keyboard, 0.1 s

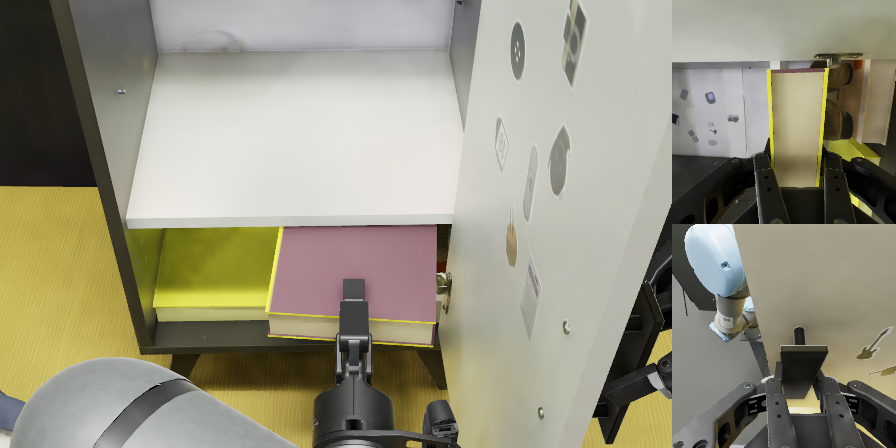R 182 489 348, -77 64 -6, -8 -1 100, 32. L 18 719 589, 2 -7 100, 1 100 7, 45. Camera 1013, 0 72 70, 100 0 0

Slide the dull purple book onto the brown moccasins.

R> x32 L> w1 x40
